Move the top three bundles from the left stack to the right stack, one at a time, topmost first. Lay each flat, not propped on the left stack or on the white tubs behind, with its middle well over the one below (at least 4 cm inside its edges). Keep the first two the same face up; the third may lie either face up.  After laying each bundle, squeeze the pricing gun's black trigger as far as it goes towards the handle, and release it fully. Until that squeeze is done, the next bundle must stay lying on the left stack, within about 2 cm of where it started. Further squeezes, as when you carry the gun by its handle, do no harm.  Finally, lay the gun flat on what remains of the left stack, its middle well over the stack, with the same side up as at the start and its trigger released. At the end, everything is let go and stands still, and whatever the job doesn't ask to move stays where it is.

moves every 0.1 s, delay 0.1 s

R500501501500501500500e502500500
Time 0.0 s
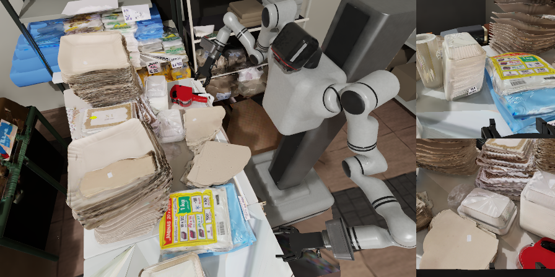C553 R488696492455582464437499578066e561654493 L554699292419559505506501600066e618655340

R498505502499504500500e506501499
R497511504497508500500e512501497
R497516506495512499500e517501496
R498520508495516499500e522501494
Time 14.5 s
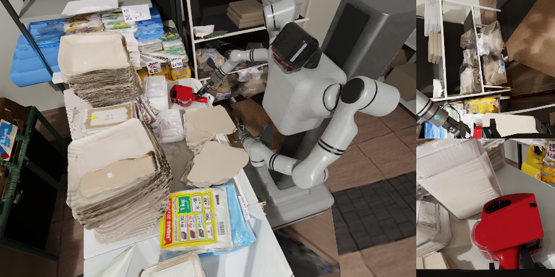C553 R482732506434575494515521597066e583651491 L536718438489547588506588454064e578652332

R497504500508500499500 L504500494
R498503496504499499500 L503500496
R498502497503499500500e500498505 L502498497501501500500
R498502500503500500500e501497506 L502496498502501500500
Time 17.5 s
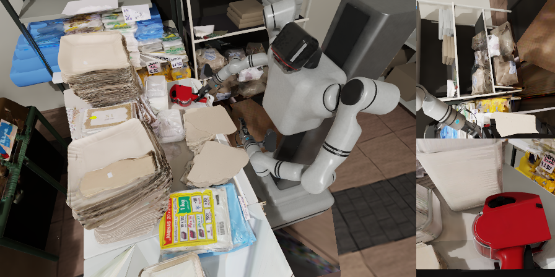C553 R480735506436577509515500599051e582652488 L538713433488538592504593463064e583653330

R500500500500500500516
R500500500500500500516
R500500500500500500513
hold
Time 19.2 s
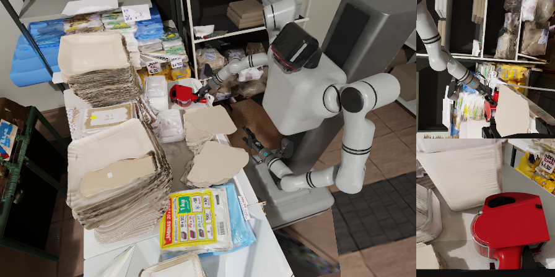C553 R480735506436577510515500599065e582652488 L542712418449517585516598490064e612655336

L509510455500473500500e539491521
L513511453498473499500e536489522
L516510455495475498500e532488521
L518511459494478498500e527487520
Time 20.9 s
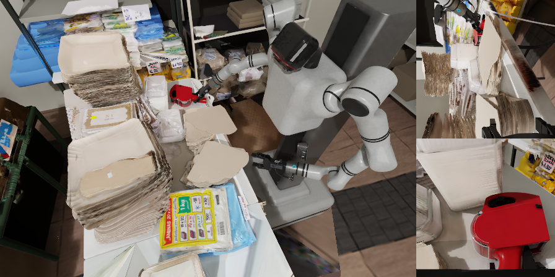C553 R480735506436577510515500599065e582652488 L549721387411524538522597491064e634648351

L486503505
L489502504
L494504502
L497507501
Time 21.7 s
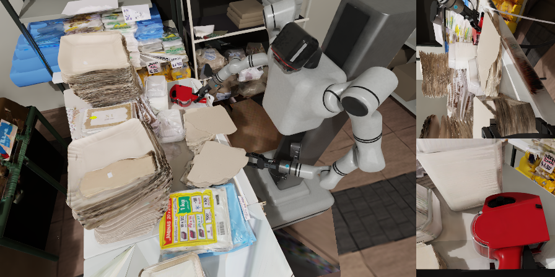C553 R480735506436577510515500599065e582652488 L544724390411523538521597491065e629652353

L512503502
L513503503e502499498
L509503502e501499497
L504503499
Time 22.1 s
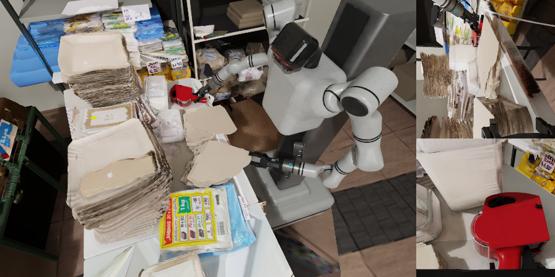C553 R480735506436577510515500599065e582652488 L548724391410523538521597491065e629652353

L502497498
L501492498
L501489500500500501500
L500489502501500502500
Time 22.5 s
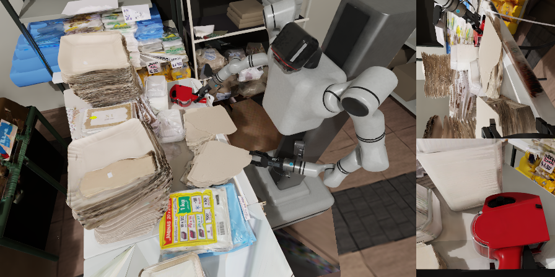C553 R480735506436577510515500599065e582652488 L548721391410523538521597491065e631650352

L498487503501500504500
L497486503501500504500
L497486503502500504500
L497486503502500504500
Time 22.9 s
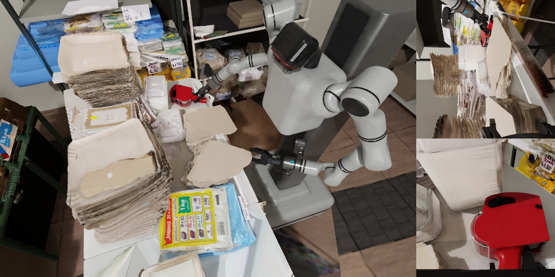C553 R480735506436577510515500599065e582652488 L547716392409517538516598493065e633649352

L498487503502500504500
L498489503501500503500e499500494
L499495502e499500494
L500500498
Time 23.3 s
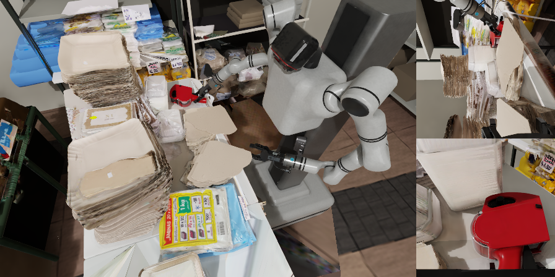C553 R480735506436577510515500599065e582652488 L546711393408512538511599495065e633649352

hold
hold
hold
L500500499500500500460
L500500499500500500460
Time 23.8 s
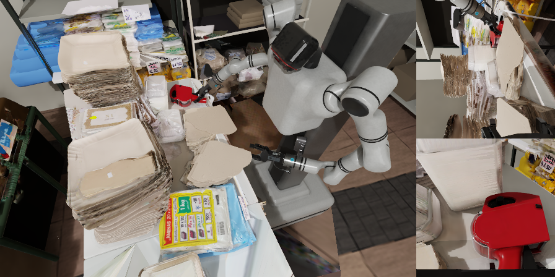C553 R480735506436577510515500599065e582652488 L546711393408512538511599495058e633649351

L499500500500500500460
L499499500500500500467
L500499500500500500479
L501500500500500500495
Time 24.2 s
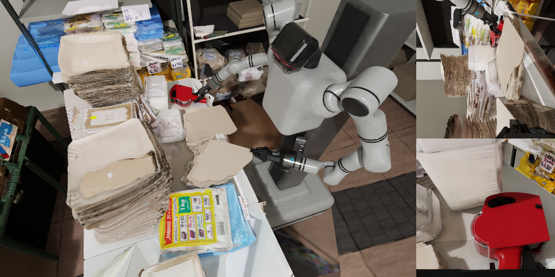C553 R480735506436577510515500599065e582652488 L546711393408512538511599495003e633649351

hold
hold
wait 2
L500494500502500503498
L500488500503500506498
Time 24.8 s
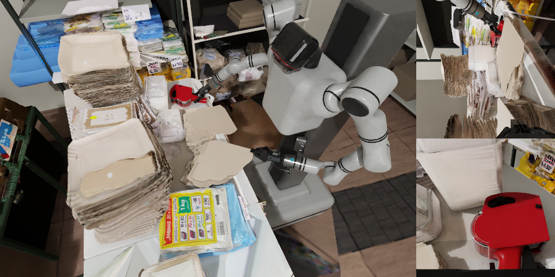C553 R480735506436577510515500599065e582652488 L546711393408512538511599495002e632649351

L497485500503500507498
L497484500502500507498
L498483500502500506498
L498483500502500506498
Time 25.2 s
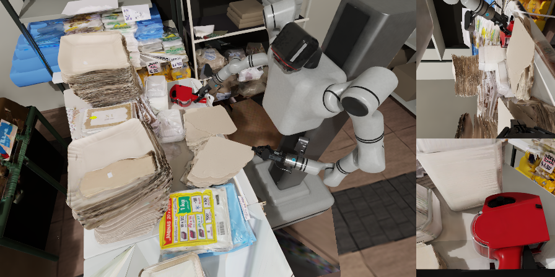C553 R480735506436577510515500599065e582652488 L546706393408503539503600499002e630651352

L499483500502500506498
L499489501502500504498
L499494501
L498497501
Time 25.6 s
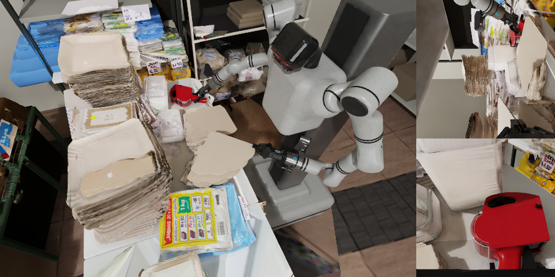C553 R480735506436577510515500599065e582652488 L546701393408497539497600501002e629651352

L499497500
L499498500
L499498500
L499498500
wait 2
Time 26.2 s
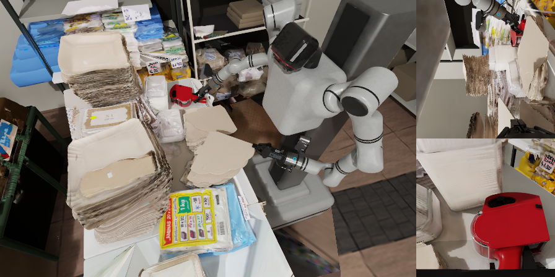C553 R480735506436577510515500599065e582652488 L546701393408496539497600501002e629652351

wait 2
L498500503500502500498e500500498
L494500512502507500498e495502493
L490501524503514499498e487505486
L487501535504521499498e480507481
L488502542503525498498e471509477
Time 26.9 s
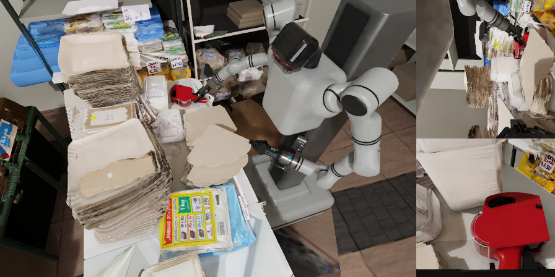C553 R480735506436577510515500599065e582652488 L543700398412495547498600506002e626653349

L489504545500528497498e465508475
L493507546497530496498e460506475
L495511542493530496498e454504476
L496512538490528497498e450501479
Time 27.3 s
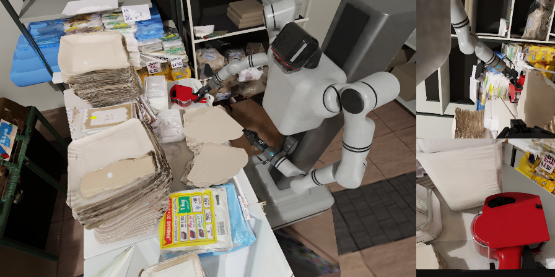C553 R480735506436577510515500599065e582652488 L539702419441500581508599507002e610656339

L494514531487525499498e450497482
L492514525485521500498e451494486
L490512519485517501498e454492489
L488510513486514502498e459490493
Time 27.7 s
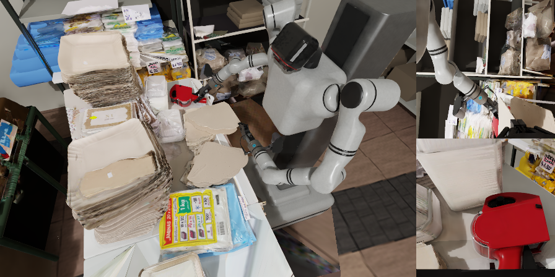C553 R480735506436577510515500599065e582652488 L536707431471517594512598486002e591655332

L487508509488510503498e466491497
L488504507491507504498e475492499
L493503504495504503498e485495499
L497501501498501502498e494498499
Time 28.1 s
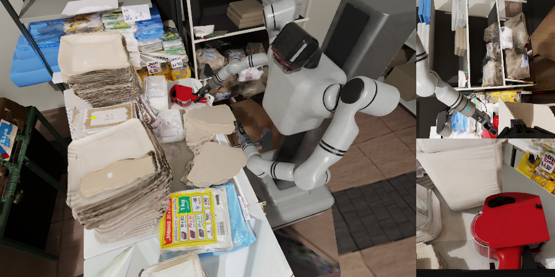C553 R480735506436577510515500599065e582652488 L532710436483530594506596471002e578652330

L499501499
L499501498
L499502499
L499501499
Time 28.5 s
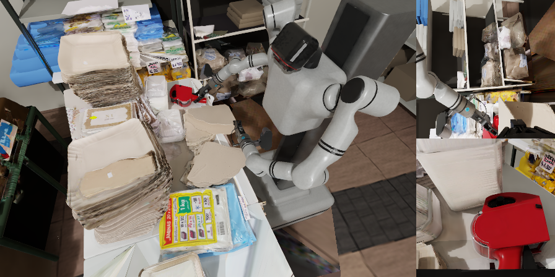C553 R480735506436577510515500599065e582652488 L532710436483530594505595470002e577651330

hold
L499506501496500499540
L499513502493500499540
L499511501494501500540
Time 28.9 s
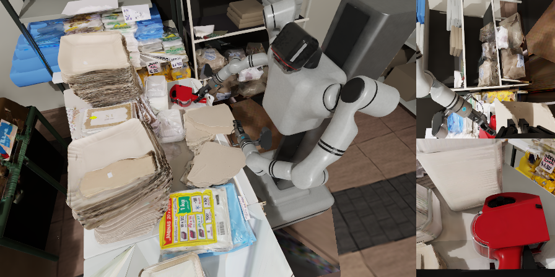C553 R480735506436577510515500599065e582652488 L532711436483533593507595468011e576651330

L500511501494500499534
L500513502493500499521
L499511502494501500509
L499505501497501501500
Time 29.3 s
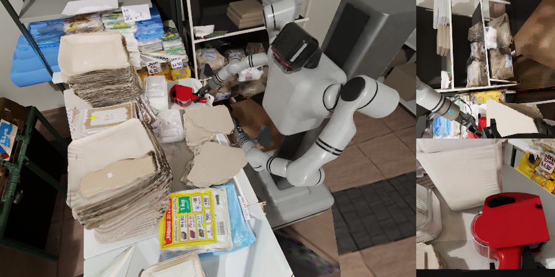C553 R480735506436577510515500599065e582652488 L531717437484542589508591459064e573649330

hold
L502500496499500500500
L502500492498500499500
L501502488497500500500
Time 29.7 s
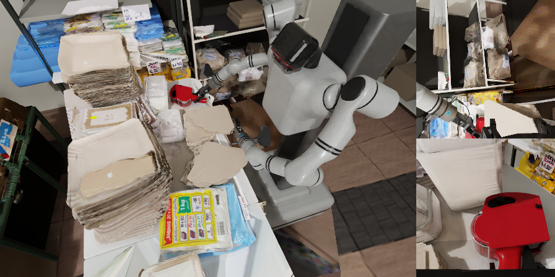C553 R480735506436577510515500599065e582652488 L532717436484544588508590457064e571648329

L501502490497500500500
L502502491
L501501492
L501501493
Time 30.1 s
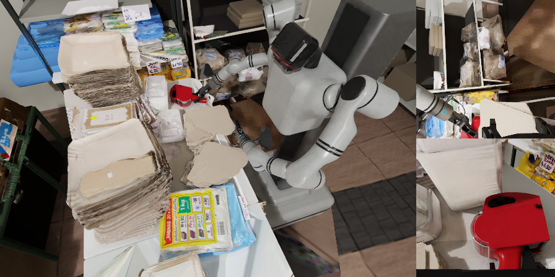C553 R480735506436577510515500599065e582652488 L532717432484547587509588454064e571646326

L501500495
L501494494503500501500
L501489493507500502500e520508498
L502489492508500501500e521509500
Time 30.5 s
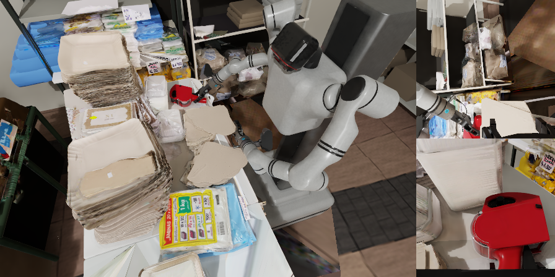C553 R480735506436577509515500599065e582652488 L532716431484545588507589456064e573646325

L504492495506500500500
L503495498
hold
hold
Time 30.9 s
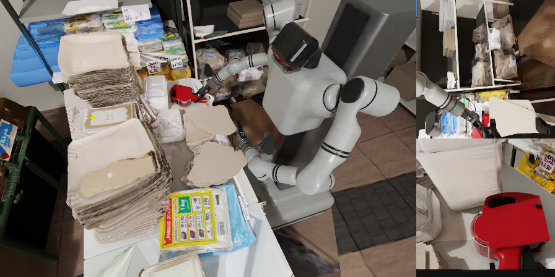C553 R480735506436577509515500599065e582652488 L533713428484537591507593463064e578649325

hold
hold
R500500500500500500460
R500500500500500500460
R500500500500500500460
